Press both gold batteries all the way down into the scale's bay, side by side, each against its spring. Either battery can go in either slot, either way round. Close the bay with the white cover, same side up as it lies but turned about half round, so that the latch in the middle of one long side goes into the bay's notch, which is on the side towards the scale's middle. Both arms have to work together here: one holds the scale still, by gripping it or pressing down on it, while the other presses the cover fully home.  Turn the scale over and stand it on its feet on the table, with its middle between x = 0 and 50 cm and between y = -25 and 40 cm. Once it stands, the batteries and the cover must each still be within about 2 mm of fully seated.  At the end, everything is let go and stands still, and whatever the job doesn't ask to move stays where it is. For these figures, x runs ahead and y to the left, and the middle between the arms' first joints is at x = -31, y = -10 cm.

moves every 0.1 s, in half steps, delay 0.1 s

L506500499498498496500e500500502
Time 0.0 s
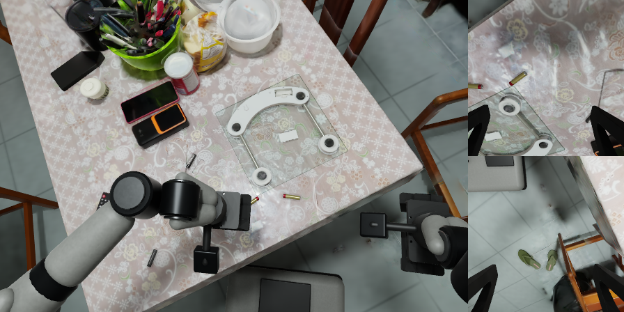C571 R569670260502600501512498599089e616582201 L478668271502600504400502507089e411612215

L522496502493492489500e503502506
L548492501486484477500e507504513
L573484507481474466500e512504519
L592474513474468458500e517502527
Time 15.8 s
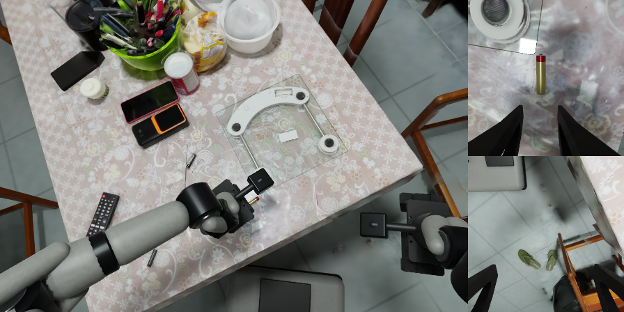C571 R569670260502600501512498599089e616582201 L487695279521597514556499417030e423602231

L501496508
L503496508
L503496508
L501496508
L503498506
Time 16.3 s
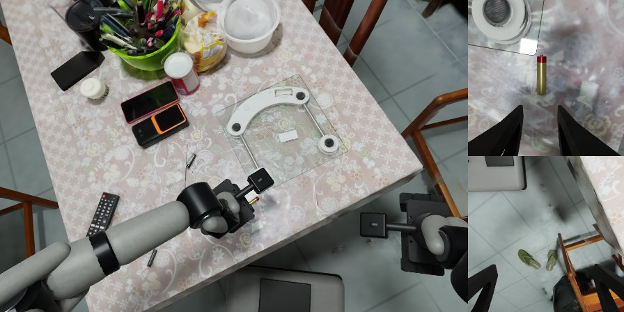C571 R569670260502600501512498599089e616582201 L487695279521597515557500418030e423603231

hold
hold
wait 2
L500512500
L502524500
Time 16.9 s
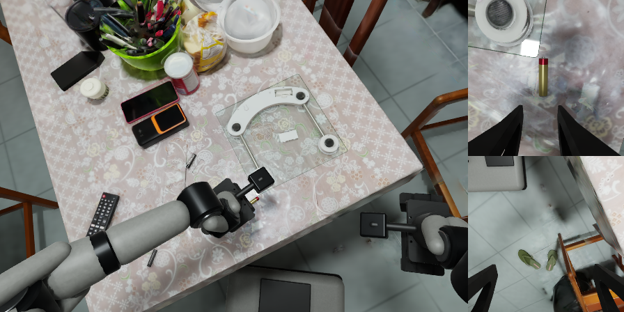C571 R569670260502600501512498599089e616582201 L487695280521597515557500418030e423603231

L502528498
L498518500
L500514500
L500516502
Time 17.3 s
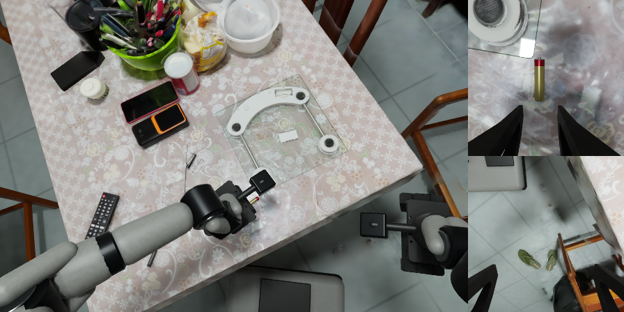C571 R569670260502600501512498599089e616582201 L488698279521597515557500418030e424605231

L502518500
L502516500
L502510500
L500512500
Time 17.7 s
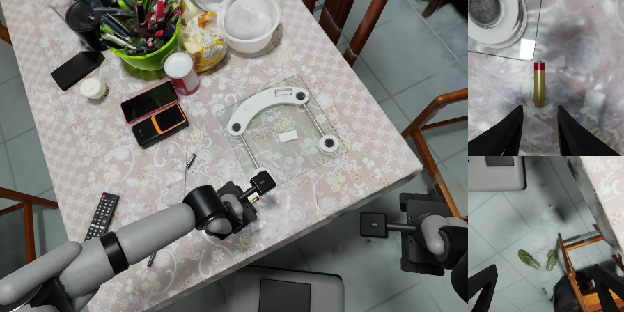C571 R569670260502600501512498599089e616582201 L488701279521597515557500418030e425607232

L500514500
L500512500
L500508500
L500504500e498510496
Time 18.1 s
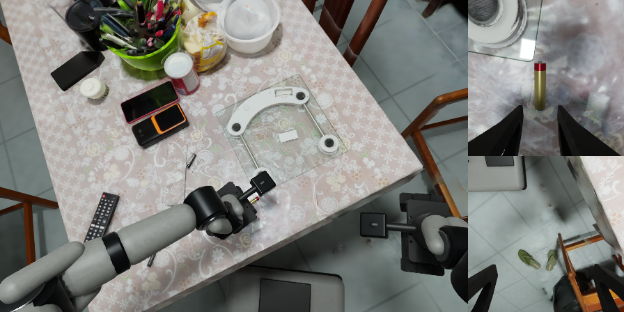C571 R569670260502600501512498599089e616582201 L488702280521597515557501418030e425608232

L500504500e497508494
L500504496
L497504494
L498502496
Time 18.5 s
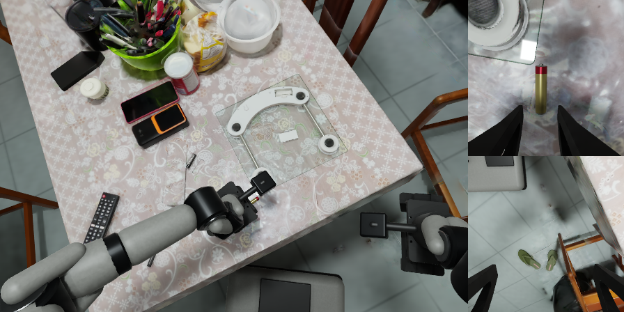C571 R569670260502600501512498599089e616582201 L488703280522596516557501418030e425609231

hold
hold
hold
hold
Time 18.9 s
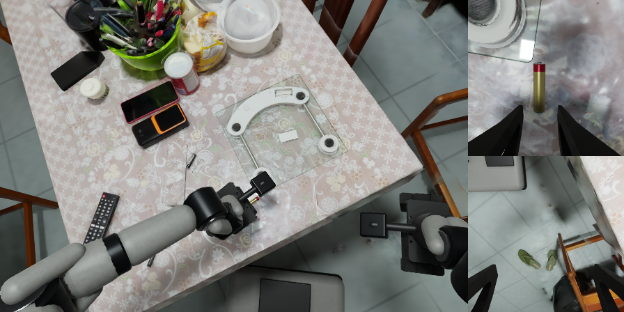C571 R569670260502600501512498599089e616582201 L488703279522596515557500418030e425609231

hold
L500504500500500500495
L498508500500500500495
L500506500500500500490
L500504500500500500490
L500502500500500500490
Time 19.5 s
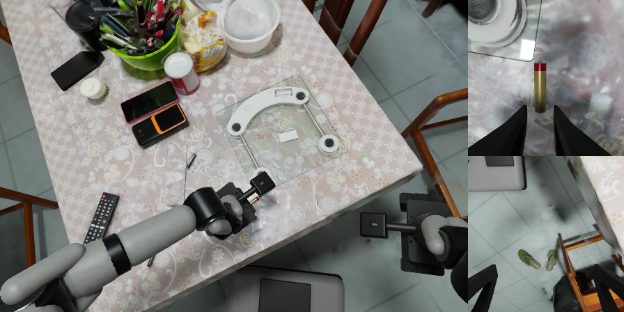C571 R569670260502600501512498599089e616582201 L488703280521596516557501418020e425609231

L498502500500500500491
L500502500500500498492
L502502500500500498494
L500502500500498500495
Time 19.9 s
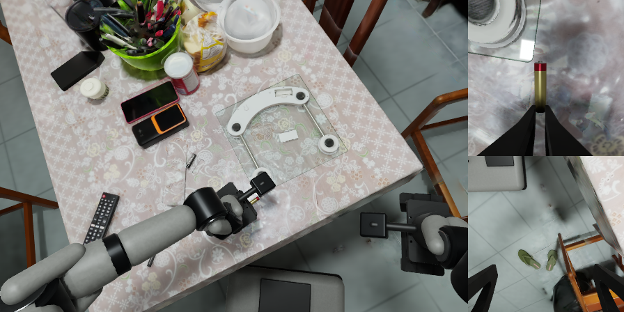C571 R569670260502600501512498599089e616582201 L488703280522596515556500417008e425609231

L500502500500498500495
L498502500500500500495
L498488500500500500505
L500474500
L483450508
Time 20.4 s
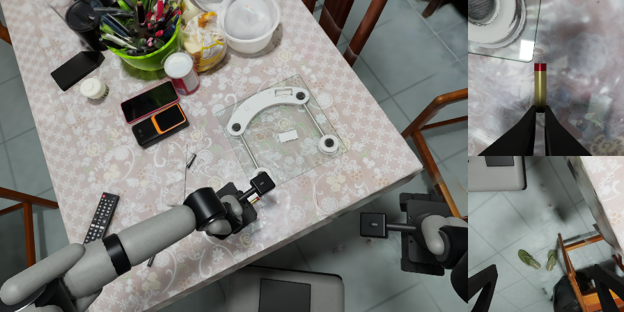C571 R569670260502600501512498599089e616582201 L488703279522596515557500418008e424608231

L467432515
L444436525500508504500
L436450528499514506500
L448466525499514506500
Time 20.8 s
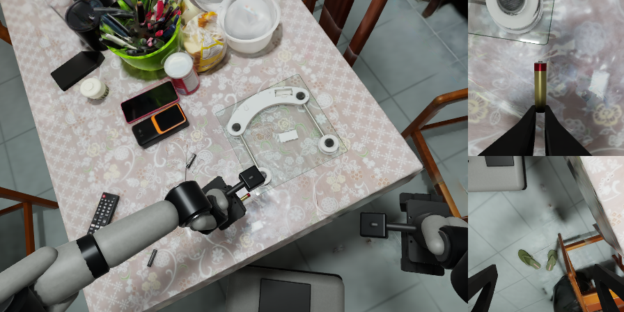C571 R569670260502600501512498599089e616582201 L481693281522597513554499416008e421600229

L450474523498514504500
L440484522499518506500
L428484527499518506500
L429478533501518506500
